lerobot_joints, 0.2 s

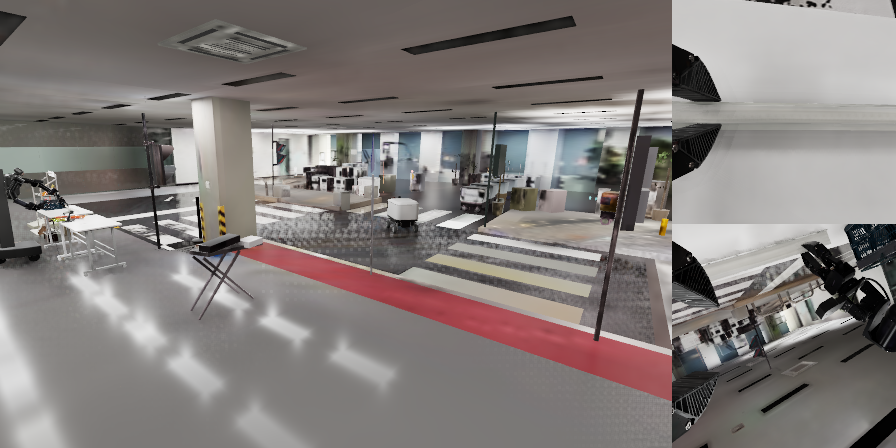R joints 33 -30 -11 -85 59 -49 -40, 317 -292 190, 88 45 14, 6 -39 92, 59. L joints -81 8 -131 -44 53 18 -17, 641 94 43, 43 -15 -89, -90 -5 -42, 21. Camera -1186 -7449 1100, 77 60 -22, 62 -79 0
{"right_j1.pos": 33.3, "right_j2.pos": -29.9, "right_j3.pos": -11.0, "right_j4.pos": -84.8, "right_j5.pos": 58.7, "right_j6.pos": -49.4, "right_j7.pos": -40.0, "right_grip.pos": 65, "left_j1.pos": -80.9, "left_j2.pos": 7.6, "left_j3.pos": -131.4, "left_j4.pos": -44.0, "left_j5.pos": 53.3, "left_j6.pos": 17.8, "left_j7.pos": -16.7, "left_grip.pos": 23}

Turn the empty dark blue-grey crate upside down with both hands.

{"right_j1.pos": 24.1, "right_j2.pos": -34.3, "right_j3.pos": -5.1, "right_j4.pos": -79.9, "right_j5.pos": 72.6, "right_j6.pos": -51.7, "right_j7.pos": -47.8, "right_grip.pos": 64, "left_j1.pos": -80.4, "left_j2.pos": 6.4, "left_j3.pos": -131.5, "left_j4.pos": -40.2, "left_j5.pos": 52.9, "left_j6.pos": 16.6, "left_j7.pos": -19.0, "left_grip.pos": 24}
